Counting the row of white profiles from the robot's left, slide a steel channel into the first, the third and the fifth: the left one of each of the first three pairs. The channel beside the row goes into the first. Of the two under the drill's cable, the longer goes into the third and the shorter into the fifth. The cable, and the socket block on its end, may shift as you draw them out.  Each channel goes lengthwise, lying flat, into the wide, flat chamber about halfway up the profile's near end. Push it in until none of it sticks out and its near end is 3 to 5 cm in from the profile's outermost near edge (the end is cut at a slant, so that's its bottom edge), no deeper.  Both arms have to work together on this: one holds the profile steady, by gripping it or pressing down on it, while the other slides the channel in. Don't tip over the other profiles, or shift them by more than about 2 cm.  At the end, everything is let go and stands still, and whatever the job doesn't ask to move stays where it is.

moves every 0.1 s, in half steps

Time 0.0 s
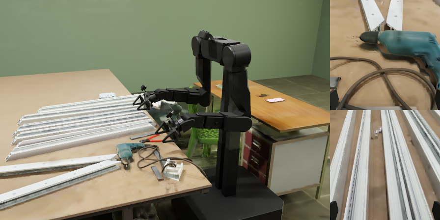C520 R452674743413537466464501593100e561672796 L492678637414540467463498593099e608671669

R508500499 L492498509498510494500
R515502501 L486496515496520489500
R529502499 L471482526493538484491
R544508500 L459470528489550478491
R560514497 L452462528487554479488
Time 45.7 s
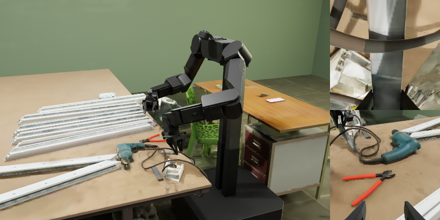C520 R474677724492520402400500509040e526651827 L518686611525593472583495556025e572610600

L521390411460512488490
L525394397470510493490
L528404398479510494490
L483430474504520505490
L434452549524528515490
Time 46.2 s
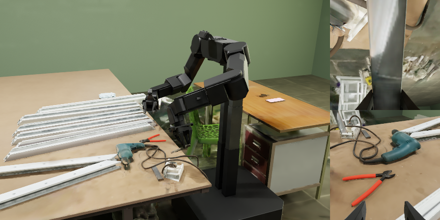C520 R474677724492520402400500509040e526651827 L524669595527586457589494545025e571588596

L401470610533536519490e442470515
L382470629535538522490e423470523
L387470625532540519490
L399484622533536517490
L398488618526528517490
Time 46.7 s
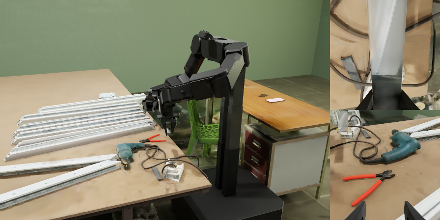C520 R474677724492520402400500509040e526651827 L503669627507598484599496514025e556587602

L398494618521522514490
L404508618517520507490
L403510616512514504490
L401512615510512505490
L401514616513512506490
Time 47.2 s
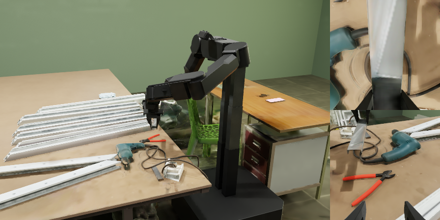C520 R474677724492520402400500509040e526651827 L484675658503600498600497497025e535594616

L412512598510510505490e428534576
L424508582508506506490e441530572
L440500553506500506490
L455492529501500504490
L467486509
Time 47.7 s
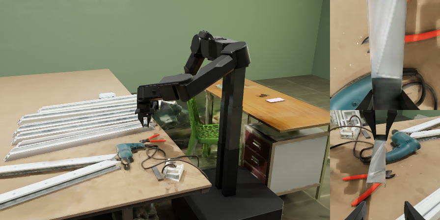C520 R474677724492520402400500509040e526651827 L473679675502600504600498491025e523601630

L475484502
L480482498
L481482500
L484482501
L488486502
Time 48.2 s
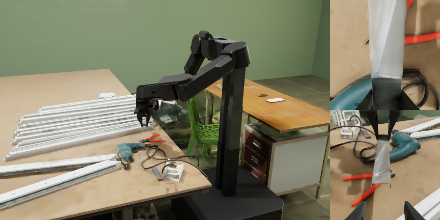C520 R474677724492520402400500509040e526651827 L471679675502600504600498491025e522601631

L489488499
L491488497
L493492498
L498496501
hold
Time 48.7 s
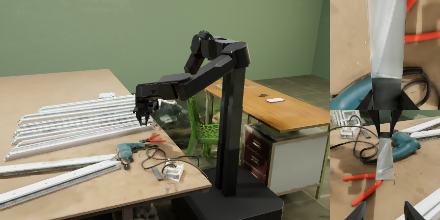C520 R474677724492520402400500509040e526652826 L470678675501600503600500491025e522600631

hold
R499504484498500501500
R498508467
R498512454496498499500
R495506445492498501500
R490502451
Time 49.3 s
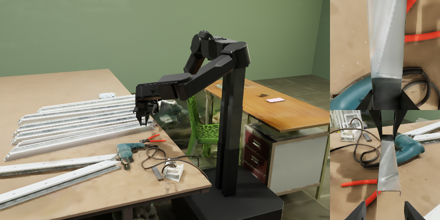C520 R474679717493517402400501508040e524654821 L470678675501600503600500491025e522600631

R491500454
R492496463
R493496471
R494498483
R494500489
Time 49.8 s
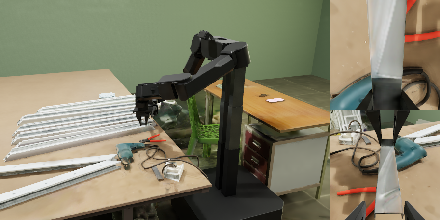C520 R474678712493517402400501508040e523656817 L470678675501600503600500491025e522600631

R495498491
R495498491
R495496491
R497496490
R498496492
R499500496
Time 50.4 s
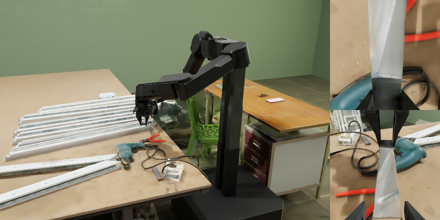C520 R473678711493517402400500508040e523656816 L470678675501600503600500491025e522600631

hold
hold
hold
hold
R500500500500500500460
R500500500500500500460
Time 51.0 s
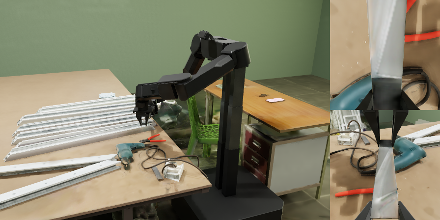C520 R473678711492517402400500508026e522656816 L470678675501600503600500491025e522600631

R502498499500500500475
R500498500500500500476
R502498499500500500476
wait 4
L499500498500500500521
L500500500500500500521
L500500500502500499519
hold
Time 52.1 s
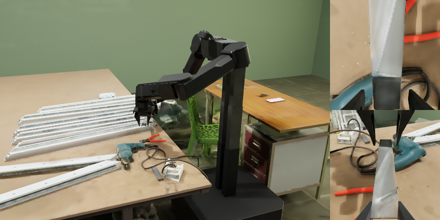C520 R473679711492518402400500508025e522656816 L470678675501600504600500491044e522600631

hold
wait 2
R504502530 L499476498
R507502559 L499452498
R527508584504518499490 L494440513505496503500
R549514591504538499490 L496448527509490503500
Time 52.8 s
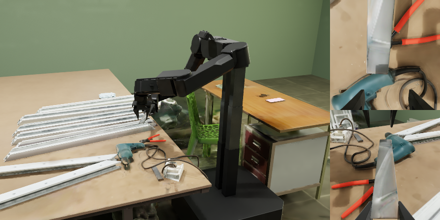C520 R473679721481517403402500519025e531655823 L468668678500600507600501494044e522596631

R597510578499546498490 L496484566527478504500
R608504568499550498490 L493506601540466506500
R608488561497554499490 L498522629549462503500
R602486559498556501490 L508536640552466500500
R600488562496556499490 L506536654549468503493e515616539
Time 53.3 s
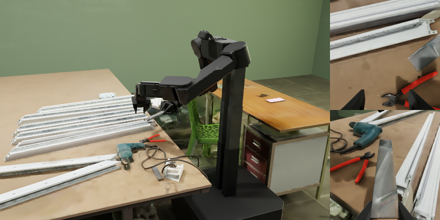C520 R494683738441520422420499560025e573655831 L463668699487593535596504526044e523605631

R597494565497556499490 L505532656542470505493e514618554
R589502572499558498490 L511542661536472507479
R584506578499560496490 L512548658528474510483
R572516590510538499490 L514548653528476510479
R564524599521514501490 L516548646526478508489
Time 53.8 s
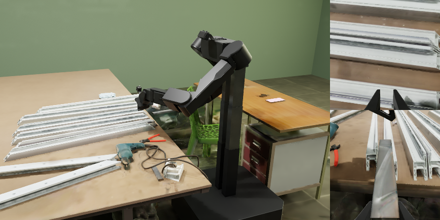C520 R516684758411520459458498591025e614642821 L459677738461575553583504556009e525631650

R544530616528502503490 L515554609518484503488
R539538620530500501490 L511560578512488498495e515554573
R523542596525500500490 L500574538503492497500e513536553
R507542572521498499490 L504584526502496493500
R485536537515498501490 L505574509498496494500
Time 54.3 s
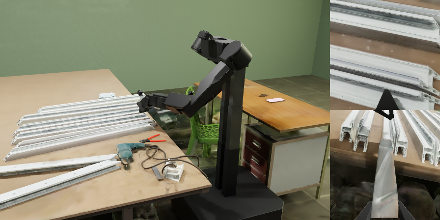C520 R522692779410525464459480589025e616632830 L457688753454569556578501563000e526640665

R471532522516498503490e480524498 L511566503
R473516507508500504490 L519560500
R478502505 L520558498
R494502502 L519540500
R497500503 L519526506
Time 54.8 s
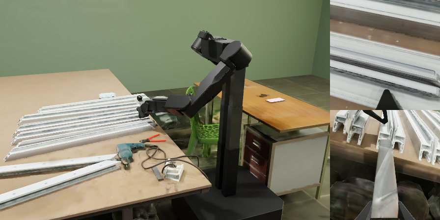C520 R519695781410525464458475587025e614634830 L457695752454569555577501564000e527642667

R495500504 L519520506
R497500503 L520520508
R497500503 L518520509
L520520508
L519520506
L519520506
L516520505
L516520505
L516520505
L516520503
L516520503
L516520503
L516520503
L516520503
L516520503
L516520503
R480502490 L516518503
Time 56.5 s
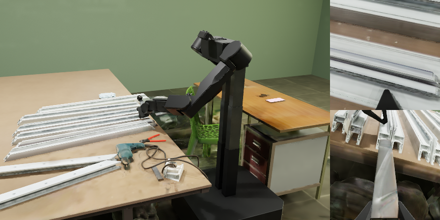C520 R519695782410525465459475587025e614634830 L457695753454569556577501564000e527642668

R458504480 L516520503
R445498474501500504490 L516520503
R449496473504500505490 L516520503
R469500476506500504490 L516518503
R480502477505498503490 L516518503
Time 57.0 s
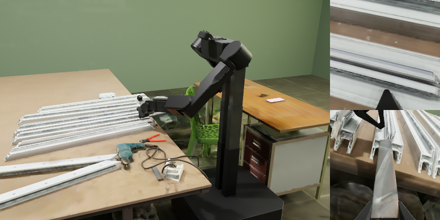C520 R507695778409524466460470587025e607642827 L457695753454569556577501564000e527642668

R492506482 L516520503
R495504485 L516518503
R499504485 L516520503
R503506484495500497490 L516520503
R506506481492500496490 L516520503
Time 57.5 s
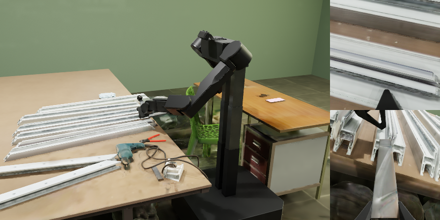C520 R505695776409525467460470587025e606644826 L457695753454569556577501564000e527642668

R508508480490500495490 L516520503
R507508483485500492490 L516520503
R508510485480498492490 L516520503
R504510488478498490490 L516520503
R503510495475500489490 L516520503
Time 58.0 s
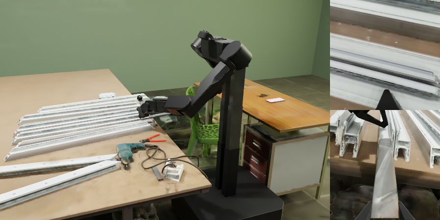C520 R506697774410526464460488591025e606645826 L457695753454569556577501564000e527642668

R501506497476498491490 L516520503
R502504499479498492490 L516520503
R495504497486498496490 L516520503
R489502493495498497490 L516520503
R492500494 L516520503
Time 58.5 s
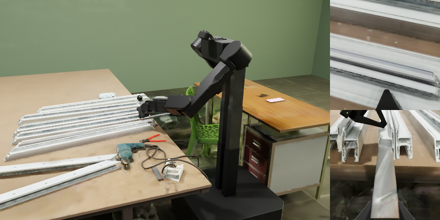C520 R505698774411525461460502592025e604645827 L457695753454569556577501564000e527642668

R492498494499498503490 L516520503
R490498495 L516520503
R485500492501498502490 L516518503
R487498494 L516520503
R496498495 L516520503
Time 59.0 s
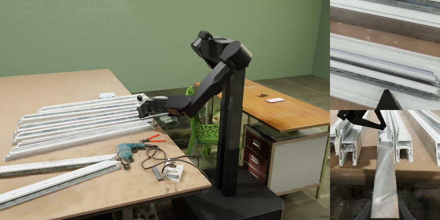C520 R502698773411524461460502592025e602647826 L457695753454569556577501564000e527642668

L516518503
L516520503
L516520503
L516520503
L516520503
L516520503
L516520503
L516520503
L516520503
L516520503
L516520503
L516520503
R485502494 L517526501
R470502487 L518532498
R443498472 L518532498
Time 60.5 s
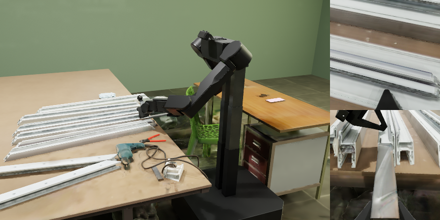C520 R499698772412525460459501591025e599649826 L457695753453568556577500563000e527642668

R430498466 L518532496496502495500
R427498465 L518532496496502495500
R429496464 L517532494496500493500
R429496462 L517532494496500493500
R426496461499500504490 L517532494496500493500
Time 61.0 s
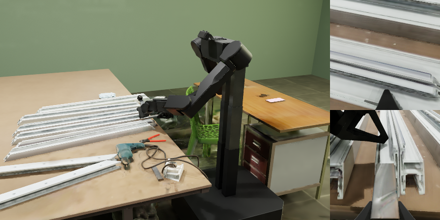C520 R482699764412525460459500591026e587658821 L457695753453568557578501563000e527642668

R436496466 L517532494496500493500
R448498471 L517532494496500493500
R475498481 L517532494496500495500
R490496489 L518532492496500495500
R500498494 L518532492496500493500
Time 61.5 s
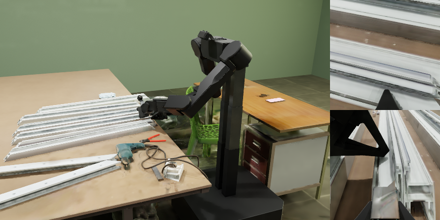C520 R474699761411524460459500591026e579662818 L457695754453568557578501563000e527642668

R499498492 L518532492496500493500e501502497
R500498494 L518532492496500493500
R499498492 L518532492494502496500
R500498494 L518532490494502496500
R500498494 L518532490494502494500
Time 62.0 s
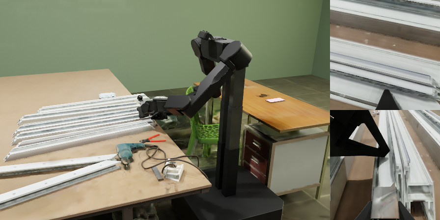C520 R474699761411524461459500591025e579662818 L457695754453567557577500564000e527642668

R500498494 L518530490494502494500
R500498494 L518532490494502494500
R500498494 L518532490494502494500
R500498494 L518532490494502494500
R500498494 L518532490494502494500
R497496499498500501519 L518532490494502494500
R497498503498500501519 L518532490494502494500
R525498519497500503517 L518532490494502494500
R552498544 L518532490494502494500
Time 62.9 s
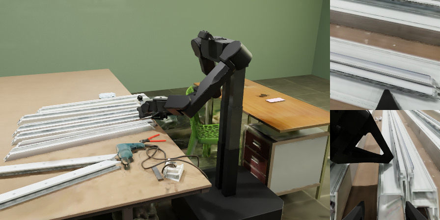C520 R474697760411520459458501591042e580662817 L457695754453567557577500564000e527642668

R549508541 L518532490494502494500
R533514536505502496500 L518532490494502494500
R503502522503500501460 L518532490494502494500
R496502520503500501460 L518532490494502494500
R497504522504502499473 L518532490494502494500
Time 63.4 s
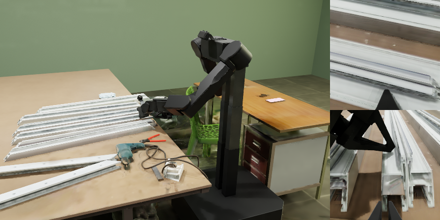C520 R482698762411520458458502591004e585659820 L457695754453567557577500564000e527642668

R497502522504502499493 L518532490494502494500
R499502515 L518532490494502494500
R499502511 L518532490494502494500
R502502506 L518532490494502494500
R492500501 L518532490494502494500
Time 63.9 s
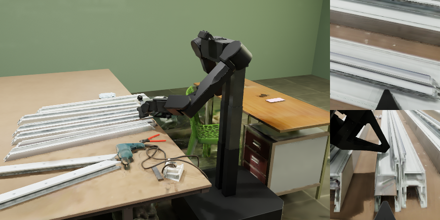C520 R481698764411520459458501591000e585659821 L457695754453567557577500564000e527642668

R481502494 L518532490494502494500
R485502494 L518532490494502494500
R487498494 L518532490494502494500
R496500495 L518532490494502494500
R497500497 L518532490494502494500
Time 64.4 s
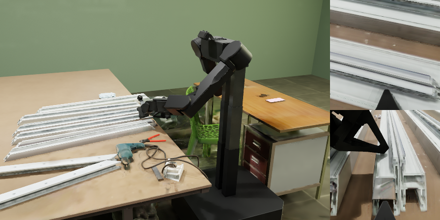C520 R479698764411521459458500591000e584659820 L457695754453567557577500564000e527642668

R497500497 L518532490494502494500
R497500497 L518532490494502494500
R497500497 L518532490494502494500
R497500497 L518532490494502494500
L518532490494502494500
L518532490494502494500
L518532490494502494500
L518532490494502494500
L518532490494502494500
R497502497 L518532490494502494500
R492504494 L518532490494502494500
R488504489 L518532490494502494500
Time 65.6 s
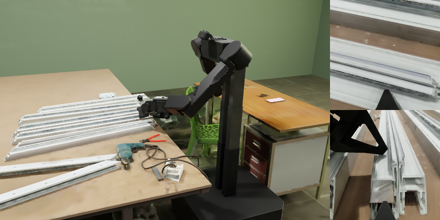C520 R477698764411521459458500591000e582660820 L457695754453567557577500564000e527642668

R487502485 L518532490494502494500
R486500483 L518530490494502494500
R484500484 L518532490494502494500
R484498484 L518532490494502494500
R487496485 L518532490494502494500
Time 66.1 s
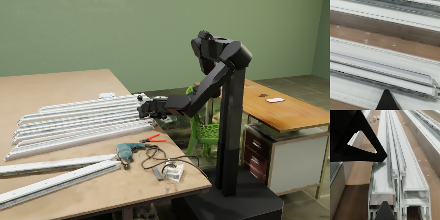C520 R473698762411521459458500591000e578662818 L457695754453567557577500564000e527642668

R489498485 L518532490494502494500
R489502485 L518530490494502494500
R487502485 L518532490494502494500
R489502485 L518532490494502494500
R491502486 L518532490494502494500
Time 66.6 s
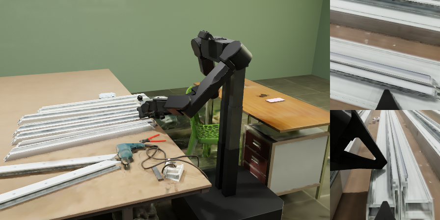C520 R470697760411521459458500591000e576663817 L457695754453567557577500564000e527642668

R491502484 L518532490494502494500
R489502487 L518532490494502494500
R491502486 L518532490494502494500
R494502487 L518532490494502494500
R494502487 L518532490494502494500
R494502487 L518530490494502494500
R494502487 L518532490494502494500
R494502487 L518532490494502494500
R494502487 L518532490494502494500
R494502487 L518532490494502494500
R494502487 L518532490494502494500
R494502487 L518532490494502494500
R494502487 L518532490494502494500
R494502487 L518532490494502494500
R520500498 L520502483494502494500
R545498510 L522474478494502494500
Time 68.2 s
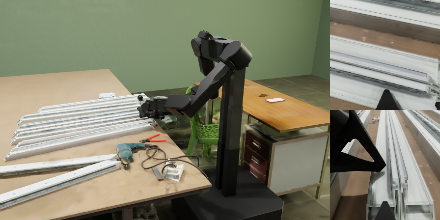C520 R470697760411520459458500591000e575662819 L460695754456571555578500563000e527641666

R561500537501496497500 L523450448497504497514
R566508560504492492500 L512430416496502499507
R525512608509484489500 L508428375491504499510
R484506638511476488500 L501420356492506501500
R467508643516478491500 L501424342487504500512
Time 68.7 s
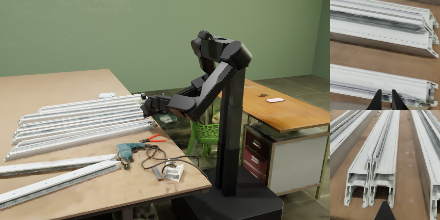C520 R474697779419526447445502584000e575651835 L469687731466579551581498558012e533637646

R475522630517482488500 L508432344487504498510e540452386
R481530565509490489500 L510430351487506500513e544450397
R471534526506496494500 L510426356489504499509
R467522490 L507432346487504498513
R467510477 L505436343485504499509
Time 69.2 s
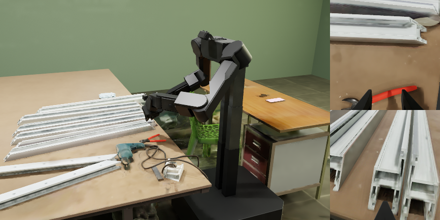C520 R466701791424533443440500580000e564645844 L476678696477587543586497551032e543625623

R474508479 L506448338483504499512
R478510478 L507456340485504499509e548440434
R491508478 L505468336482504497505e545446445
R503506476 L500478334482502497500
R518508473 L499484330482502497500
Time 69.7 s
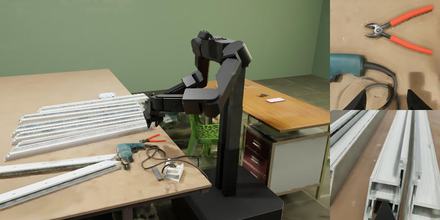C520 R462702788424534444440500580000e560648841 L482675661487593533591498541041e552613609

R525506467 L498492328480502498500
R530502463 L504504326478500497500
R532500462 L507508329479500494500
R534500464 L505504330480502496500
R539506466 L503500331482500495500
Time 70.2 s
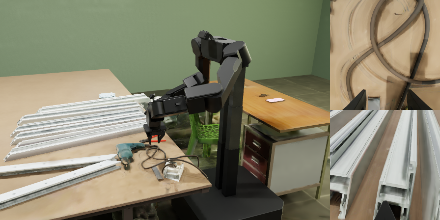C520 R464701782424532444441499581000e562650839 L487682622497599516595498531041e554606606

R536510474 L502498352486498496500
R530510484 L492494372488498502500
R525510492 L487506420495500504500
R523510493 L492522444
R523510493 L500532454
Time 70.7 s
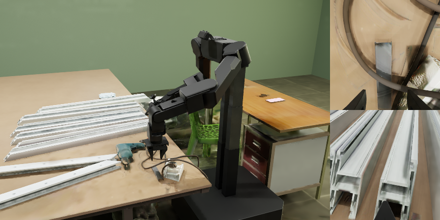C520 R465701780424532444440500580000e563651838 L490690598499599510595498530041e548602608

R523508493 L502524461
R519508494 L494502475
R509504495 L491490486
L484484497
L484484497
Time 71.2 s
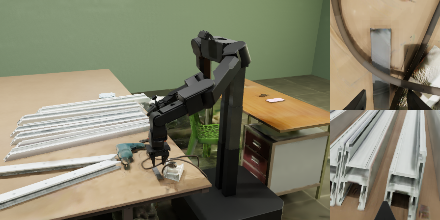C520 R468703779425534443440500580000e564650838 L492693594500600509595497531041e546602609

L483484499
L482482497
L483482499
L487488500
L496496501
hold
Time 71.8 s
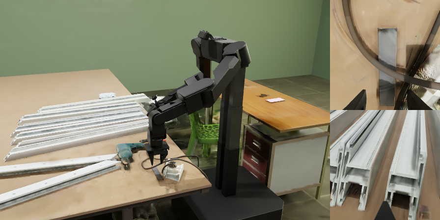C520 R468703779425533443440500580000e564650838 L490691593498600509595499531041e545601609

hold
R501500508 L499506498
R499502517 L499512496
R492504521 L501516496
R484504522 L503518495
R476504516 L506520494
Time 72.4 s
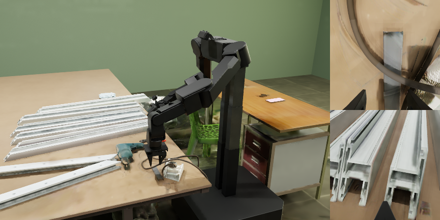C520 R468703780426534442439501579000e564650839 L488693594497599510595500531041e543602611

R468500506 L509524495
R473500500 L510524497
R478500497 L512526498
R488500496 L515530499
R493500492 L519534500
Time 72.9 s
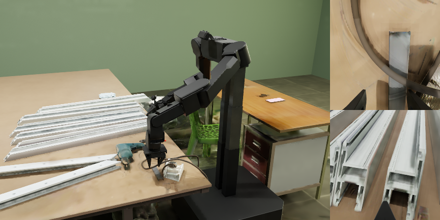C520 R467703779425534443439500579000e563651838 L487695593496599509595501531041e541603613

R494498489 L519534500
R498498486 L516530499
R496500489 L516524499
R498502492 L516518499
R496500495 L517516501
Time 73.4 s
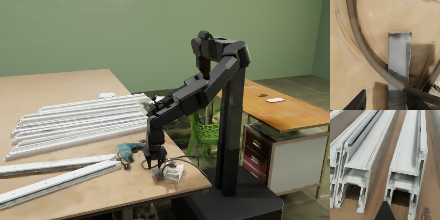C520 R467703779425534443440500580000e564651838 L487698593496600509595501531041e540604614

R496500495 L516516499
R494500496 L515516501
R494500496 L517516501
R494500496 L513512500
R494498496 L506506500
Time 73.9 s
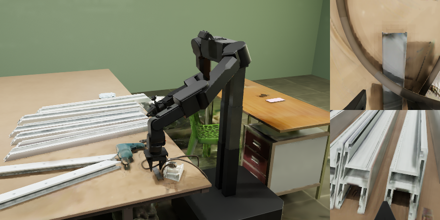C520 R467703778425534443440500580000e564651837 L489699593497600509595500531041e540605614

R494498496 L504502499
R496498501
R496498501
R496498501
R496498501
R496498501
R497500503
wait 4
R506486511503512497514 L504504501
R511472520504524494509 L507506502500502500500
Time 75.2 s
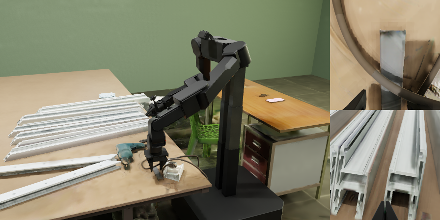C520 R465702779423536448444499583006e564652836 L490700593498600508595499531041e540605614

R502452518501528496518 L508508504
R494448515498524494510 L506508500
R468448506497520499514 L506512500
R456454502498516501508 L504514501
R449470485497508503500 L504514499
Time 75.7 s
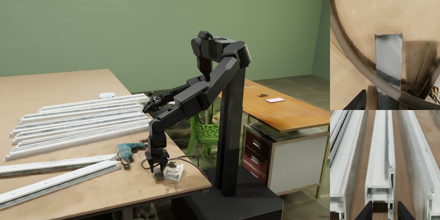C520 R460696782417543464460500592026e567655832 L490702594497600509595500530041e541606614

R442474477496502506500 L503514497
R450492481 L502518499
R463510483 L503520503
R484512490 L505514503
R498506494 L505510503
